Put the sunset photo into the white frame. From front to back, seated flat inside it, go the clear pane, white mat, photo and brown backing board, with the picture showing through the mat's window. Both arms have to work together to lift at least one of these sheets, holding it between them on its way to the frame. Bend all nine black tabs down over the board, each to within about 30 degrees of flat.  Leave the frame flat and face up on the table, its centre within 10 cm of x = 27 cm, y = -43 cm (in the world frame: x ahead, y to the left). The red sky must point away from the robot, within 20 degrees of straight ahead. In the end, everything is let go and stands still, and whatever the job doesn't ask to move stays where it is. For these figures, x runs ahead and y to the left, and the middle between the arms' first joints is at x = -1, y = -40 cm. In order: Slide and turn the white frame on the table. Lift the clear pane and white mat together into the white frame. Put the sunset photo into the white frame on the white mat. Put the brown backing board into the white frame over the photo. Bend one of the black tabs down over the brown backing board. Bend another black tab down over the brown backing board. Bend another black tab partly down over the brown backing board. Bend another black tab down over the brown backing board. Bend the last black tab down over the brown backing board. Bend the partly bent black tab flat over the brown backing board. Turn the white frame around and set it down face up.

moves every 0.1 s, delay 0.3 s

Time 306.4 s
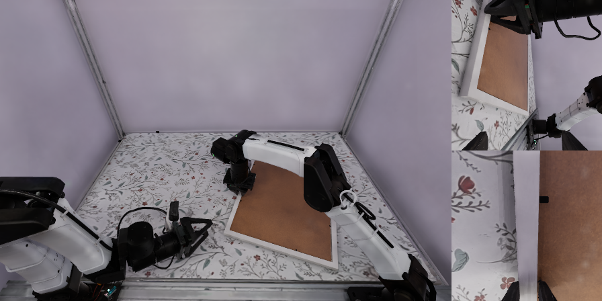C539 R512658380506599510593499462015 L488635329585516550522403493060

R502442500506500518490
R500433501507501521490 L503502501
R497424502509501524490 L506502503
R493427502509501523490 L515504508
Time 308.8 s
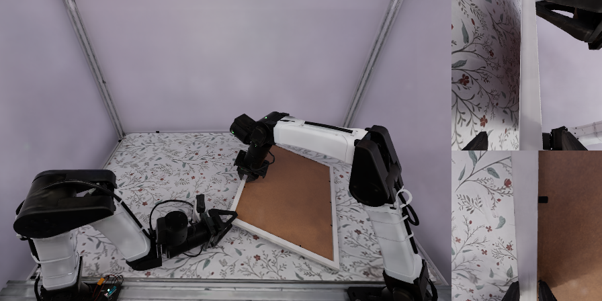C539 R514636378479596517589525463015 L506639338585516550522403492060

R503500502 L502500504
R502500502 L501500502
R502500501
R502500501
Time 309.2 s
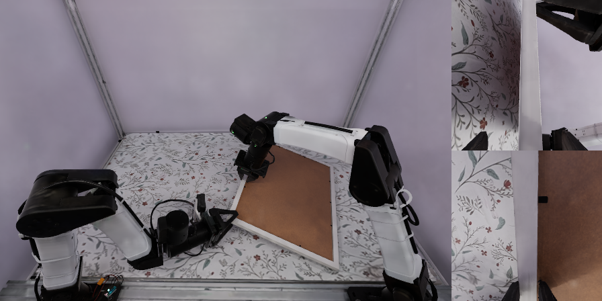C539 R515636379480596517589525463015 L506639339585515550522403492060

R502500501
R502500501
hold
hold
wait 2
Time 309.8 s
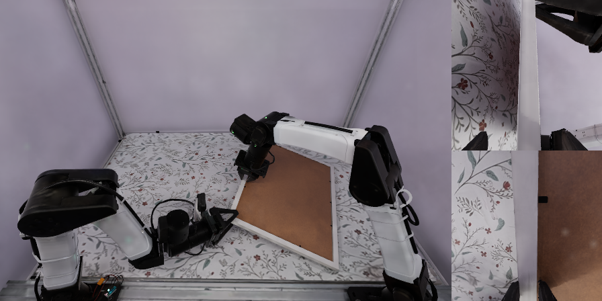C539 R515636379481597517589525462015 L506639339585515550522403492060

hold
L500500500500500500460
L500500500500500500460
L500500500500500500460
L500500500500500500479
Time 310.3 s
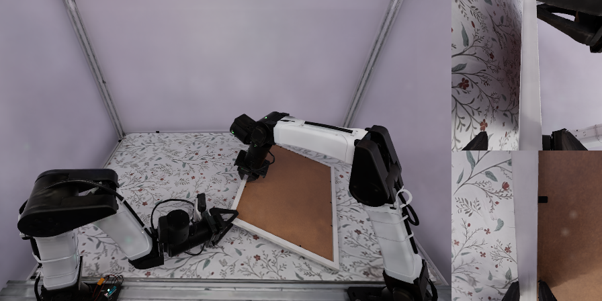C539 R515636379481597518589524462015 L506639339585516550522403492046

L499502500499500501485
L499502500499500501485
L499502500499500501485
L499502500
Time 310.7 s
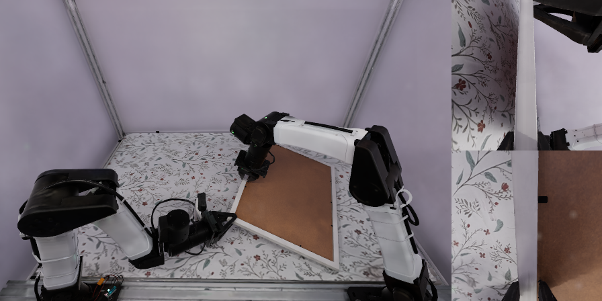C539 R515636379481597518589524462015 L507638340585515550522403491016

L499502500
L499502500
L499502500
L499502500
L499502500
L499502500
L499502500
L499502500
L499502499
L499502500
L499502500
L499502500
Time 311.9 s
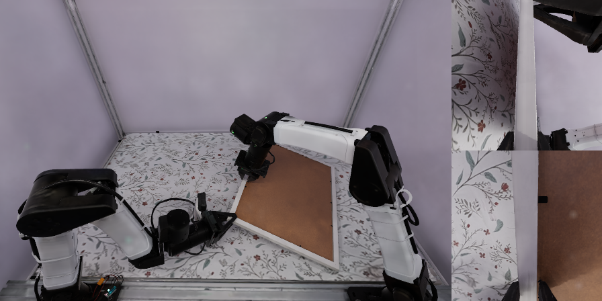C539 R515636379481597518589524462015 L507638340585515550522403491016

R499499500500500501526 L499502500
R499499500500500501526 L499502500
R499499500499500501523 L499502500
R498503498 L499502499
R498508497496500500500
R499511495496500500500
R499507494496500500500
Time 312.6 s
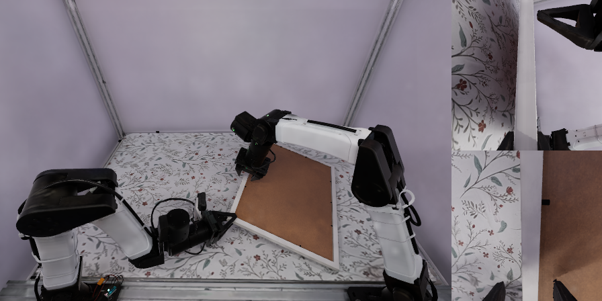C539 R515634380481596521590526464039 L506638340585515550522403492016

R500503495496500500500
R504492493497501500500
R506481492
R513469492501500501500
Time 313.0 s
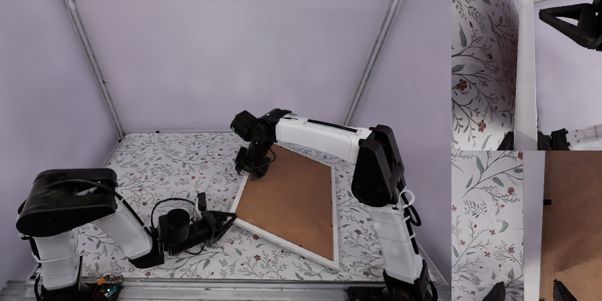C539 R515633380481596520590526464039 L506638340585515550522403492016

R519459492504499503500
R519462492505498503500
R525464493507497503500
R529473494507496502500
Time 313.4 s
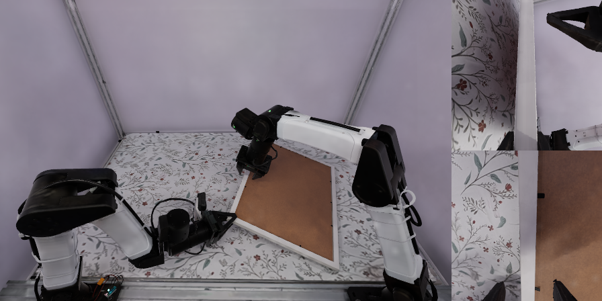C539 R517628378481596520590526464039 L506638340585515550522403492016

R534479494508495501500
R523485499507496501500
R521480501510496502500
R521478503512496502500
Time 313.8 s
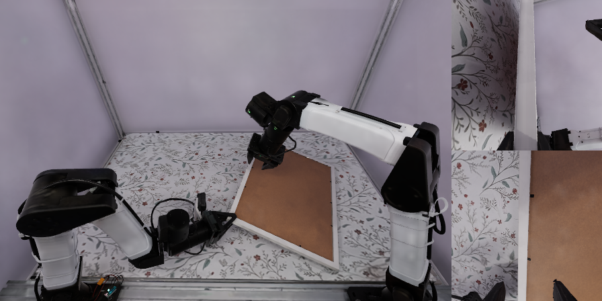C539 R524616376476594526589531468039 L506638340585515550522403492016

R528477501514496501500
R522479503512497501500
R524475505514497501500 L501498500500500501490
R523476506514497500500 L501495501501501502490
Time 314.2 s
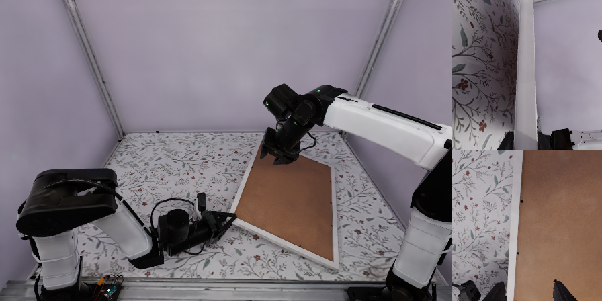C539 R532609374473591532590536473039 L506638340585515550522403492016

R529478505515496498500 L502492501501501503490
R523482505512497498500 L502491501
R523479506514497498500 L503486502502501505490
R523478506514497497500 L505482503502501507490
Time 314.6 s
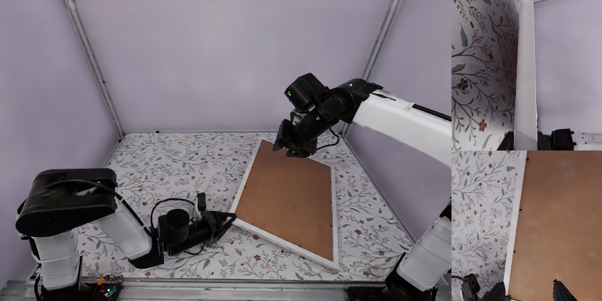C539 R542599373470585543589540481039 L506638340585516550523403492016

R528477505515498496500 L506475505503502508490
R522481506513498497500 L506480505503502507490
R530473505516498496500 L508472507504503511490
R536467505519498494500 L510461509505504514490
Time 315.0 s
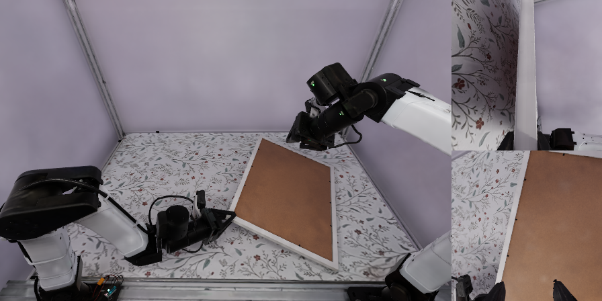C539 R550591372470580552590542489039 L506634339585519550527404492016

R546459505523499491500 L512447512506505518490
R550451504526499489500 L511443513506506521490
R550449504526499487500 L510443515507508522490
R549450506526499485500 L509443515508509522490
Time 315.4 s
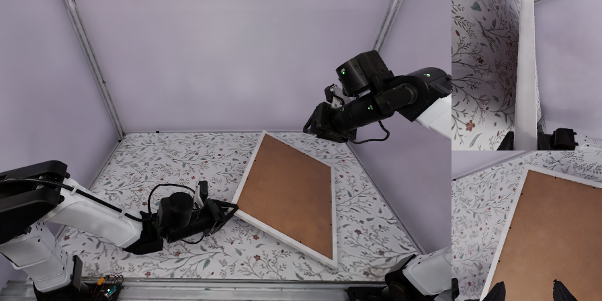C539 R559582371471573562591541495039 L508627341584526549534407490016

R548447508526500483500 L506445515508511523490
R547443508526500482500 L504445515509512523490
R543442507526500482500 L502449515510514523490
R540443506524499482500 L502454515511515523490
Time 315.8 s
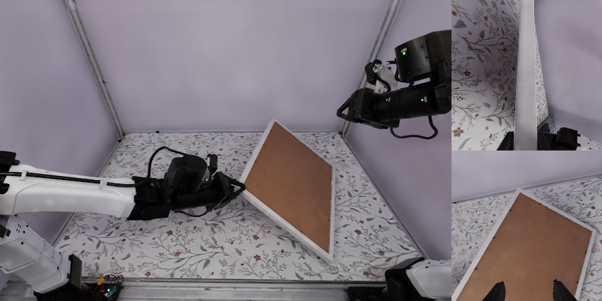C539 R579566369481557580596529502039 L512608346580541544552417483016

R528455507519498485500 L499460514513516522490
R518463508516497488500 L497463513514518522490
R505476510511495492500 L493468512514519521490
R498485511508495495500 L490470512514519520490
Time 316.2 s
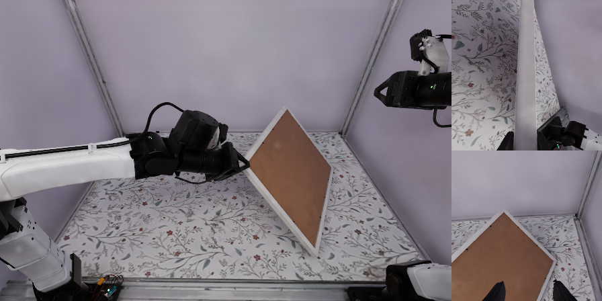C539 R595552368495542591599512500039 L514593351575553539565430470016

R495488511506495498500 L487474510515520519490
R495489510506497499500 L486476509515520519490
R496489510505497500500 L484479507516521518490
R496490510505498500500 L483480506516521517490
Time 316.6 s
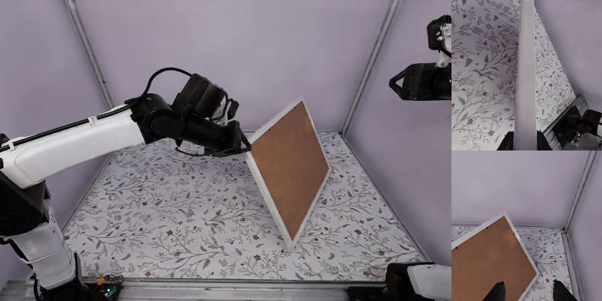C539 R597549368495538592600505503039 L513584356571562534570447452016

R498491510504499501500 L480484504517522516490
R498493508503499501500 L479485502517522516490
R499496506 L478488500518521515490
R499499503 L478489498519521514490
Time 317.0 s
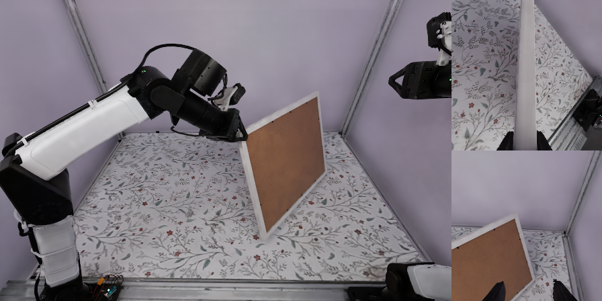C539 R597547369494535593600505505039 L510578358567568530566464434016

L477492496519521513490
L475491496520521511490
L471490493521520510490
L468489490522520509490
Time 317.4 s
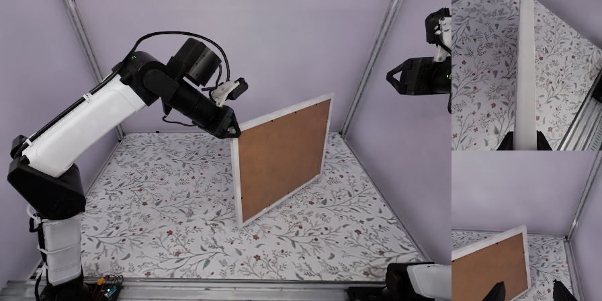C539 R596546371493534594600505506039 L505577358564572528556481420016

L467488488523520507490
L470489489524520506490
L473493491525520504490
L476494492526521503490
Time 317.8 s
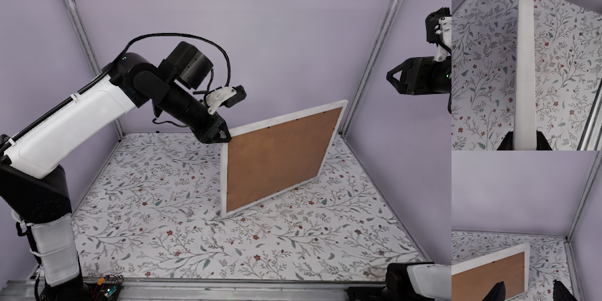C539 R596546371493533594600505506039 L497579356560575527540502408016

L477498493527521502490
L479498493528521501490
L481502493528520500490
L482503493529520499490
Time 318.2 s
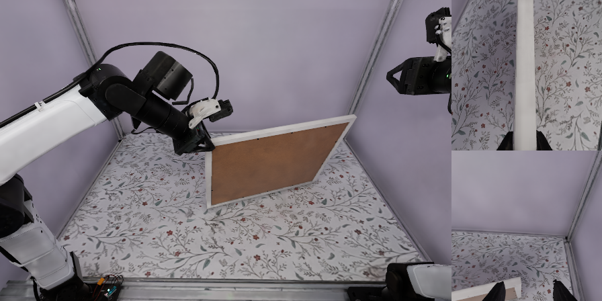C539 R596546371493533594600505506039 L487583353560574530523520405016

L484507494529520498490
L485511494530519497490
L486515494529518496490
L487519495528517495490
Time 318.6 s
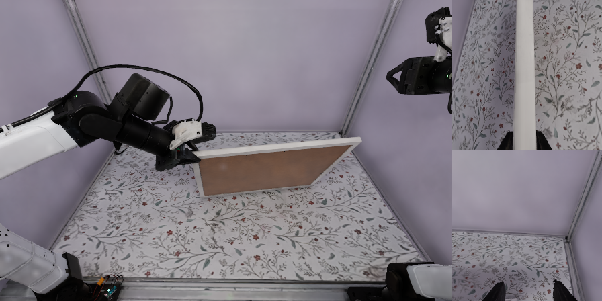C539 R596546371493533594600505506039 L478590350563570535506540409016

L494510499522512495490
L496512499520511494490
L496516498518510493490
L496515498517509493490
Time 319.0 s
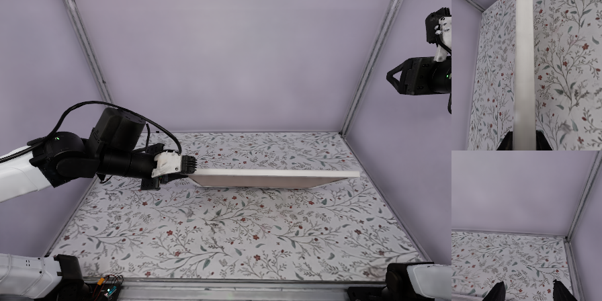C539 R596546371493534594600505506039 L470600347569560541493561421016

L494518496516508493490
L494520496515507492490
L496518496513506492490
L495520496512506492490
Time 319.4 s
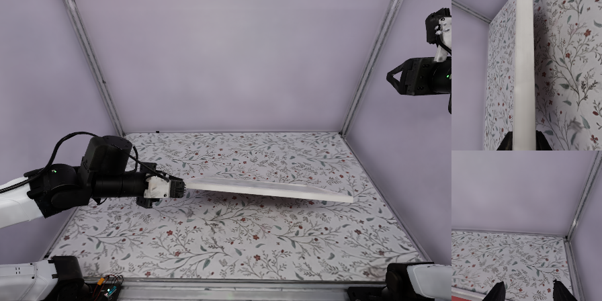C539 R596546371493534594600505506039 L467608346572553544490571431016

L497519497511505492490
L497516497511505491490
L500509498507504491490
L501505498505504492490
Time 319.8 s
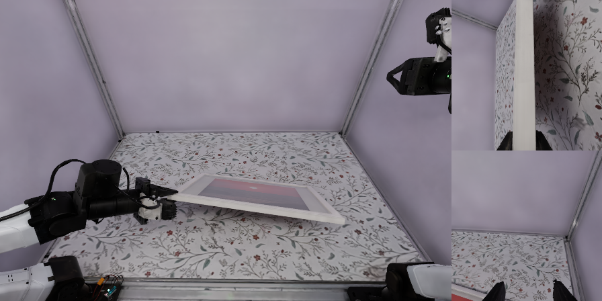C539 R596546371493534594600505506039 L462618344577543547488582444016

L502503499504503492490
L502503498504503492490
L502501498503503492490
L502499498502503492490
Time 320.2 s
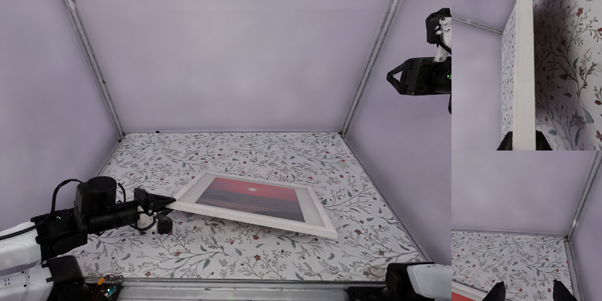C539 R596546371493534594600505506039 L460625344579537549488587452016

L503496498501503493490
L503496498500502493490
L503496497500502493490
L502498497501503493490
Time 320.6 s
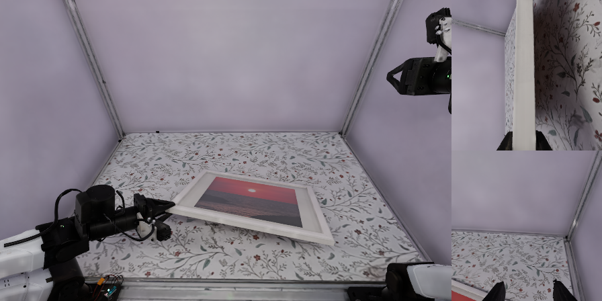C539 R596546371493534594600505506039 L459628344580534550489590457016

L503496498500502493490
L504494498499502493490
L505491499498502493490
L505491499498502494490
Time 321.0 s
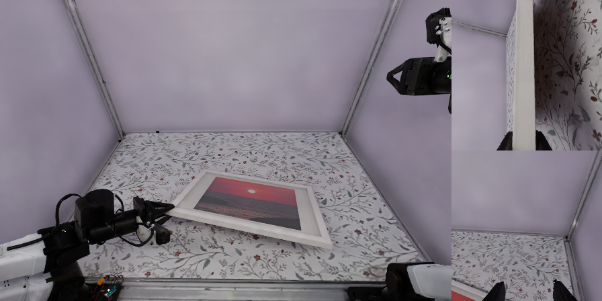C539 R596546371493534594600505506039 L459630344580532550489591459016

L505490499498502494490
L505490499498502494490
L505490499498502494490
L505490498498502494490
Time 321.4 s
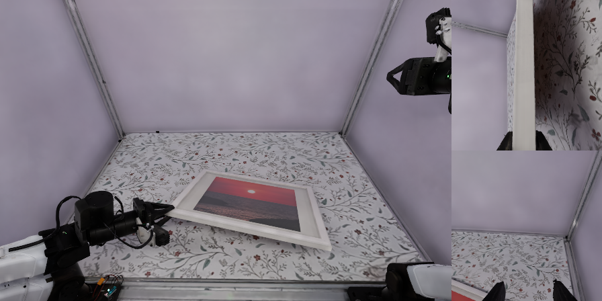C539 R596546371493534594600505506039 L459631344581532550489591460016

L505491498498502494490
L504491498498501495490
L504491498498501495490
L504492498499501495490
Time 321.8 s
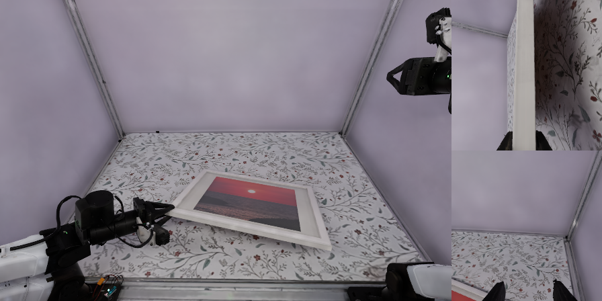C539 R596546371493534594600505506039 L459631344581531550490591460016

L503493498499501496490
L503494498499501497490
L502495498
L502497498
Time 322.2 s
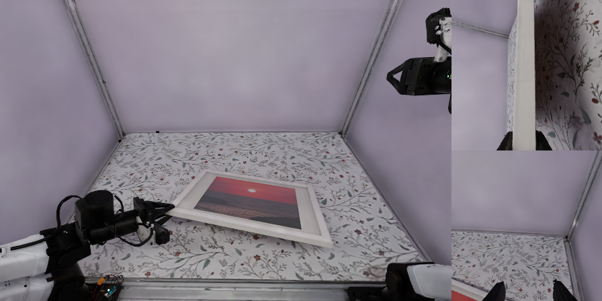C539 R596546371493534594600505506039 L459630344581530550492591458016

L502498498
L502499498
L501499499
L501499499
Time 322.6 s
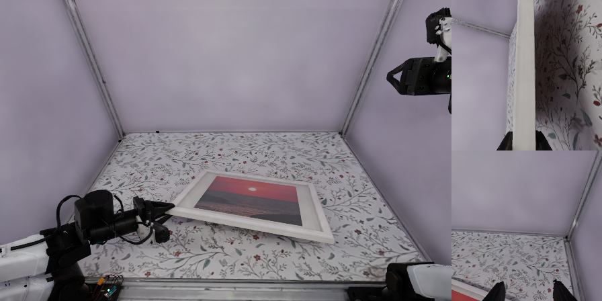C539 R596546371493534594600505506039 L459630344582529549494590457016

L501499499
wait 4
L503499500
L505499500501498501490
L510499500501496502490
L512498502501493502490
L508498507502490502490
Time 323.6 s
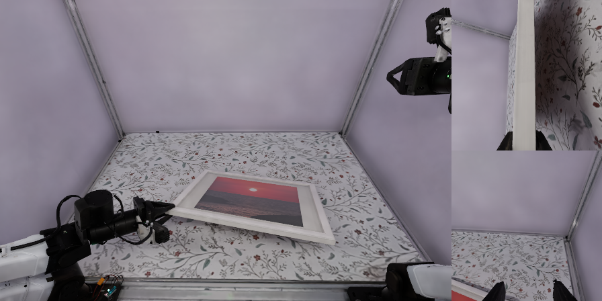C539 R596546371493534594600505506039 L460629343582529549493590457016

L503498512502487501490
L500498514501486501490
L499500515500485501490
L498500515501485502490
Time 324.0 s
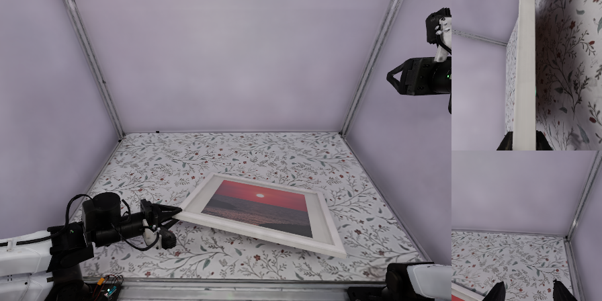C539 R596546371493534594600505506039 L465629340583531546490590458016

L497501515501485502490
L496501516501485502490
L493503516501486502490
L491503516501487502490
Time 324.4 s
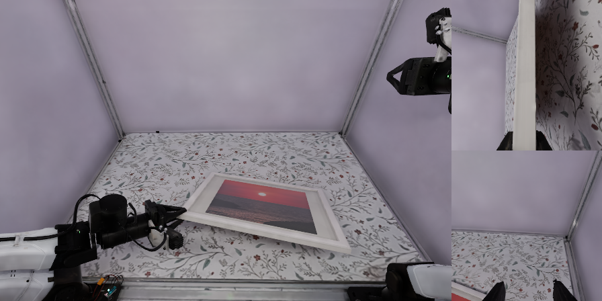C539 R596546371493534594600505506039 L469629340581532549491590457016

L488504516502488502490
L488503516502488502490
L488503516502488502490
L488503516502488502490
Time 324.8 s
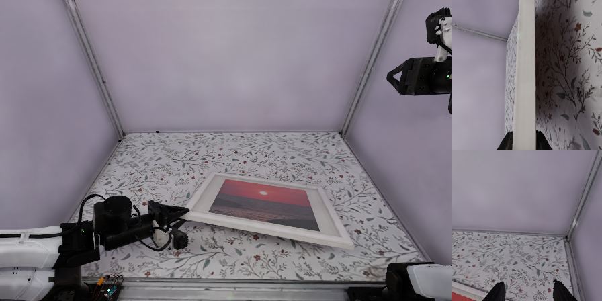C539 R596546371493534594600505506039 L470629340580532550492590456016

L488504515502488502490
L488503515501489502490
L489503514501489502490
L489503513501490502490
L490503512501491502490
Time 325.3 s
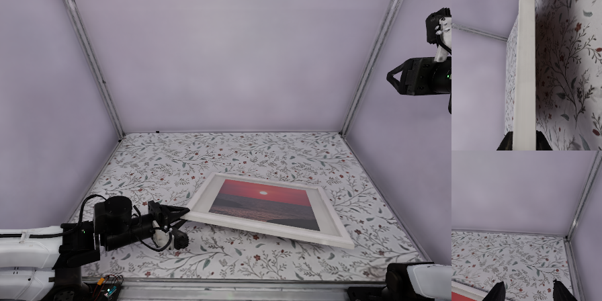C539 R596546371493534594600505506039 L470629340580532551492590456016

L491503510502493502490
L494503507501495502490
L496503504501497502490
L497502502
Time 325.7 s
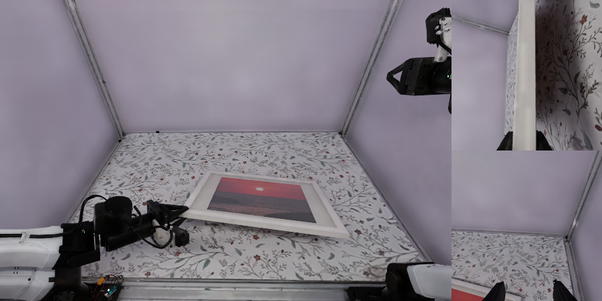C539 R596546371493534594600505506039 L469629341577532555494590456016

L499502500
L500502499
L500502499
L500502499
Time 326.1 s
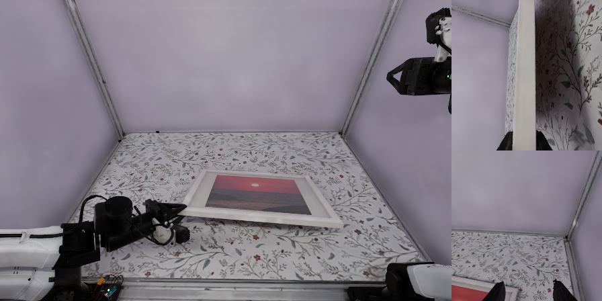C539 R596546371493534594600505506039 L468629343575532558496590456016

L500502499
hold
L500502499
L500502499
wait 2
L499507494500503506540
L499512490499505510540
L500515489498507513539
L506504490500510511507
L512496491502512509500
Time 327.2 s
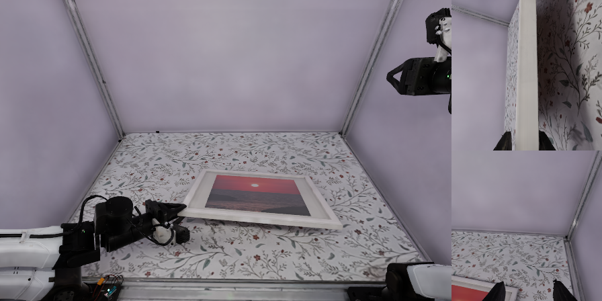C539 R596546371493534594600505506039 L466633342572539558490588453054

L518490493503514508500
L521489493504515508500
L520495492503516509500
L515507488501516512500
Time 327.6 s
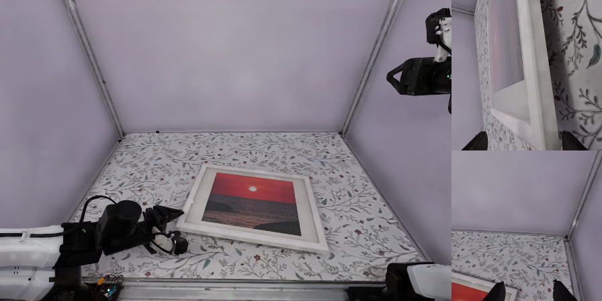C539 R596546371493534594600505506039 L463641340566554553476581447060

L513512487500516513500
L514511487500516513500
L515510487500517512500
L515510487500517512500
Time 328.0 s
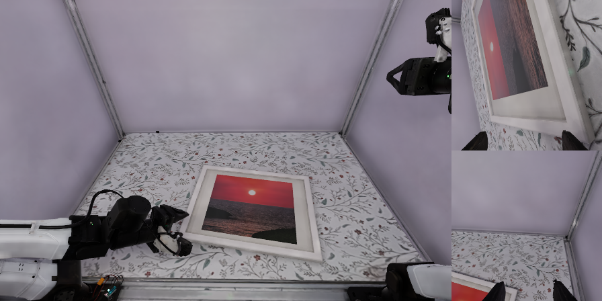C539 R596546371493534594600505506039 L465644340562563547463576447060

L515510487500517512500
L515510487500518512500
L515510487499518512500
L515511487499518512500
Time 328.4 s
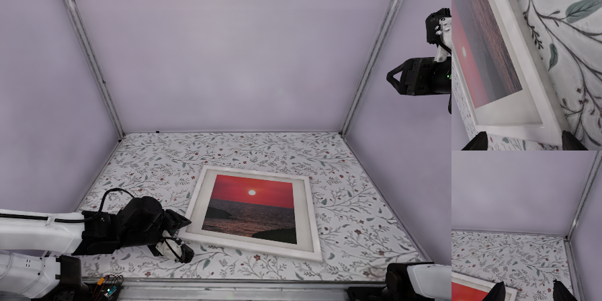C539 R596546371493534594600505506039 L465650339555573541450568446060

L514512487498518512500
L512505486499516507500
L510499487500515503500
L502499483500513502500
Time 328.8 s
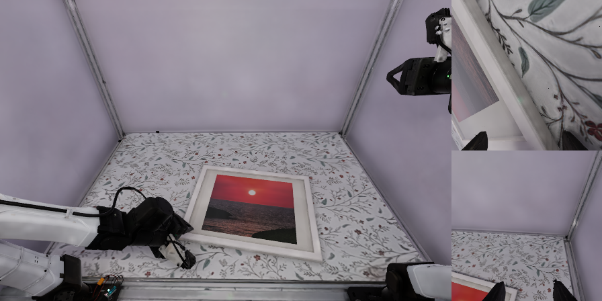C539 R596546371493534594600505506039 L465656338546582535437558448060

L499499481499512501500
L495499479499511501500
L493499479499511501500
L493497479500511500500
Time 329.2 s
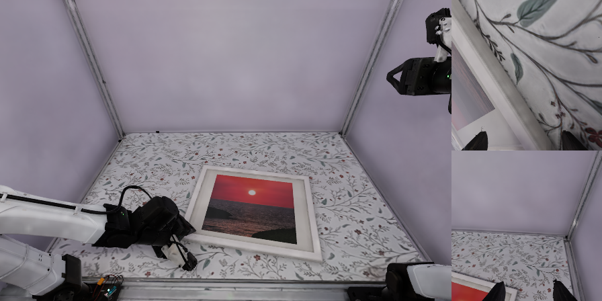C539 R596546371493534594600505506039 L466656338545583533434556450060

L494496480500511500500
L495485481500510500500
L496475483500510500500
L497463484499510501500
